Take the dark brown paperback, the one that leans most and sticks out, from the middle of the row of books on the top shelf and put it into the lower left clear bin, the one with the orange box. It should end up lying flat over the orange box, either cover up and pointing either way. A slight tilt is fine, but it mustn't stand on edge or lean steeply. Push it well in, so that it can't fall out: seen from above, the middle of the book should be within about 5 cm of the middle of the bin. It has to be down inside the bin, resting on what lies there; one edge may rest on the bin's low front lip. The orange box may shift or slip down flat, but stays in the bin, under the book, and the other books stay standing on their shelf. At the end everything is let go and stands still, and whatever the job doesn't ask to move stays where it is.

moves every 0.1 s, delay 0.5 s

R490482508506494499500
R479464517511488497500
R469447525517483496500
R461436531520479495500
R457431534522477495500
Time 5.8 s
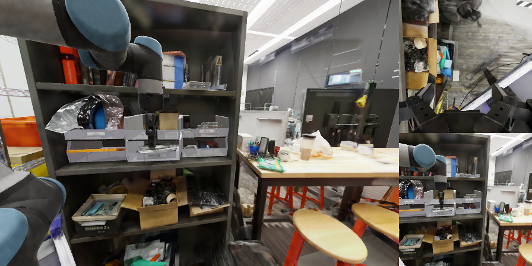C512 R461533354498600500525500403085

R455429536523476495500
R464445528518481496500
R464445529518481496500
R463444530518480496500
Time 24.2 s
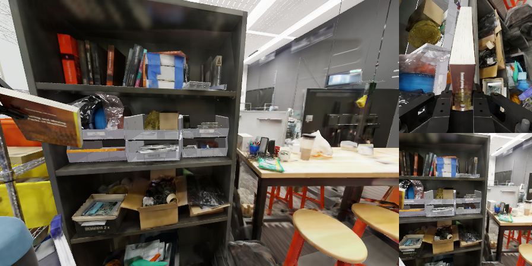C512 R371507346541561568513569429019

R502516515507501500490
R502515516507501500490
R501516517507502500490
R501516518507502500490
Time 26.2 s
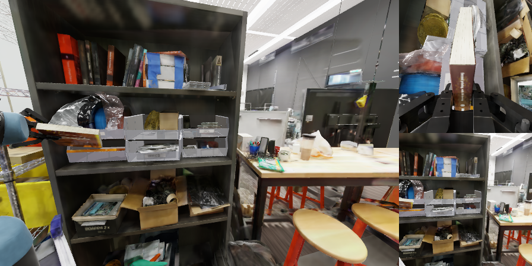C512 R370527365542541581509587452019

R499515519504501499490
R499515519504502499490
R499516519504502499490
R499515519504502500490
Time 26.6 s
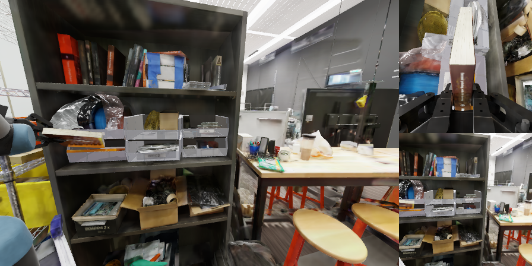C512 R369531369542537583508589456019

R499514519504502500490
R498512520504502500490
R498512521504502500490
R498512521504502500490
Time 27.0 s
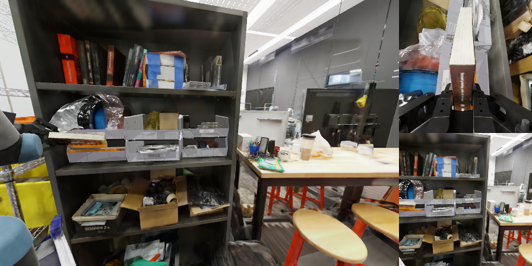C512 R368535374543534584508591459019

R498512522504502499490
R498512522503502499490
R498512522503502499490
R498511521503502500490
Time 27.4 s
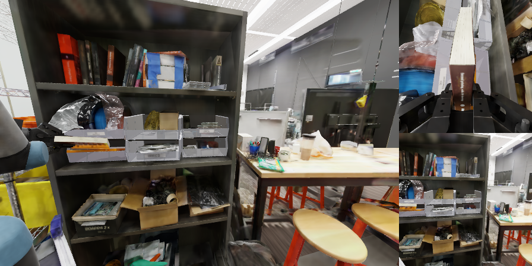C512 R367538378543532584507592461019

R498510520503502500490
R498509519503502500490
R498508518
R498507516
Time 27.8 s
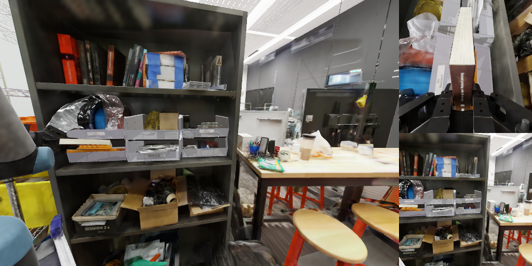C512 R367541383544530585507593464019

R499507515
R499506514
R499506513
R499505512501501500490
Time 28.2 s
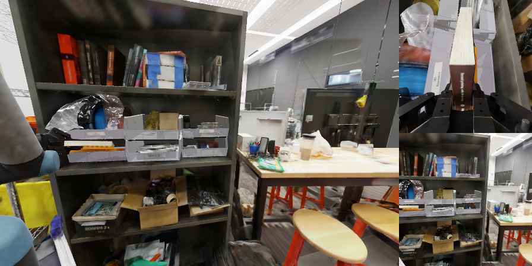C512 R366544388545528585507594466019

R499505511
R499504510
R499504509
R499503508
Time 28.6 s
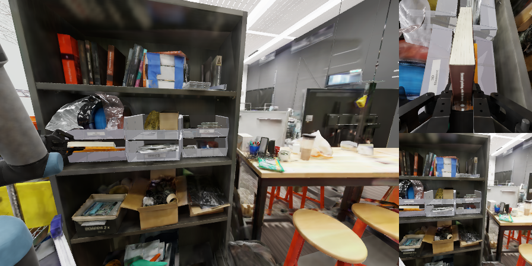C512 R365545391545527585507594467019

R499503507
R499503507
R499503507501501500490
R500503506
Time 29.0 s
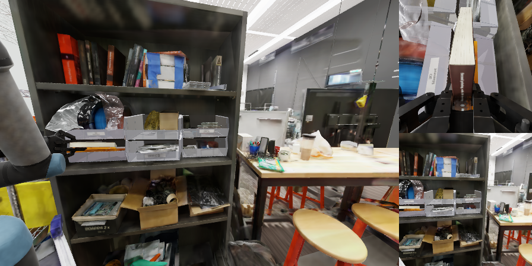C512 R365546393546527585506594467019

R500503506
R500502506
R501502505
R501502505
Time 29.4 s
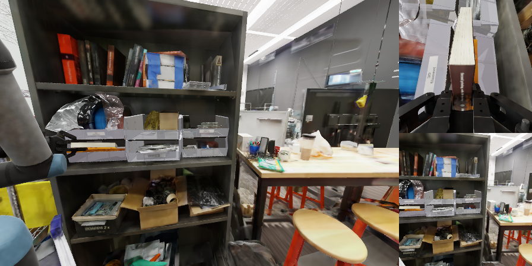C512 R365547394546526585506594467019

R501502505
R500502505
R500502506
R500502506
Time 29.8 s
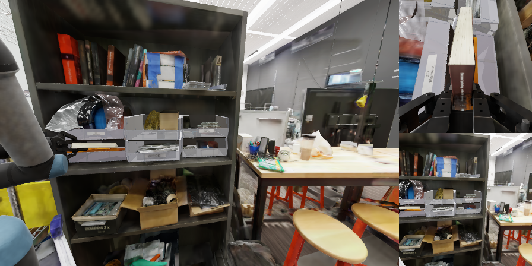C512 R364548395546526585506594468019

R500502505
R500501504501500500532
R500501503501500500532
R500501503501500500532
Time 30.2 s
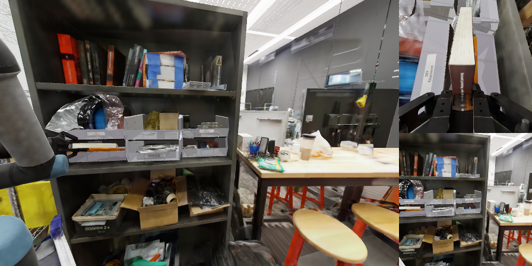C512 R364548396546526585506595468019

R500500502500500500532
R500500502500500499530
R500500501500500499516
hold
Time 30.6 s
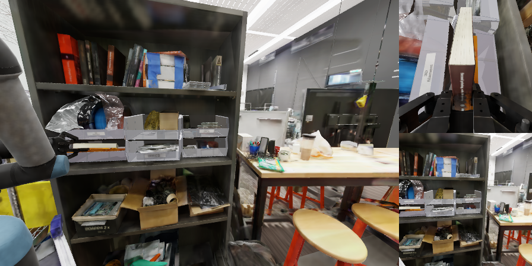C512 R364548397546525585506595468019

hold
hold
hold
hold
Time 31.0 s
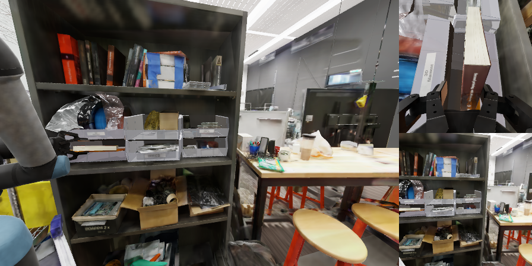C512 R364548397546525585506595469051

hold
hold
hold
hold
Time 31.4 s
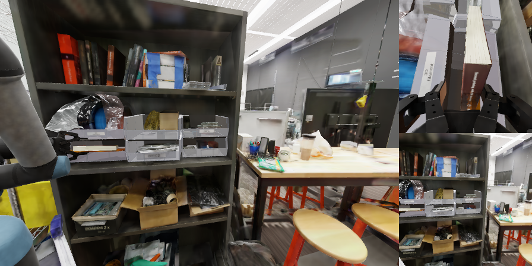C512 R364548397547525585507595469051

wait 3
R501499494
R503498488500499501500
R504496483
R505495479500498502500
R505494478
R504494477500498502500
R504494477500498502500
R504494477500498502500
R504493477500498502500
R504493477500497502500
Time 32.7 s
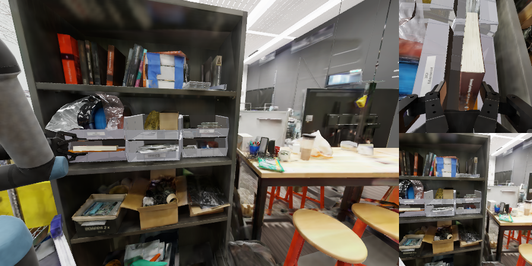C512 R366548393546525585506595469051

R504493476500497502500
R504494477500497502500
R504494477500497502492
R504494477500498502492
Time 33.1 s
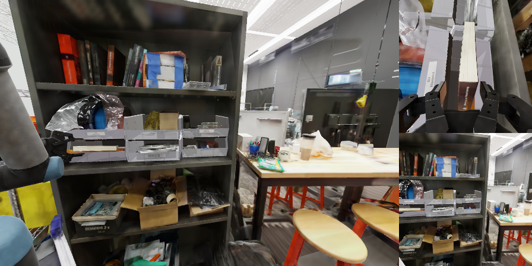C512 R367547388544526586506595469051

R504494477500498502492
R504494477500498502490
R504494476500498502495
R504494477500498502500
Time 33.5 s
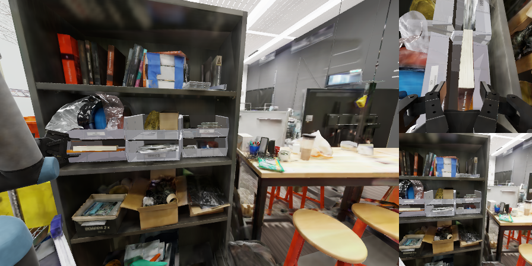C512 R368545382542526587505595469051

R508497484500494503465
R512500493500491504466
R516503500500488505466
R517505505500487505466
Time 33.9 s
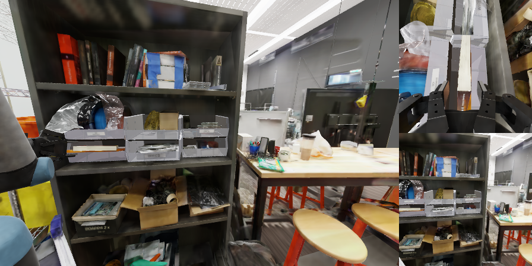C512 R369544377541527587504595468043

R511505511500488504472
R505505515500490503486
R498506518500492502500
R495506520500493502500
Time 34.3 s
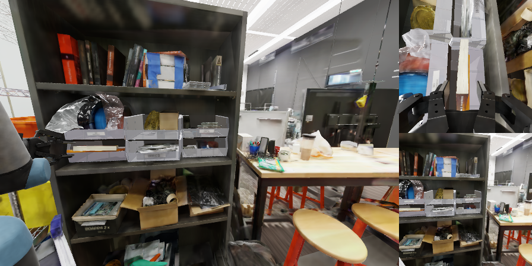C512 R371544373536529589503595468035

R492507521500494502500
R491508522500494502500
R490508523500495502500
R490507524500495502500
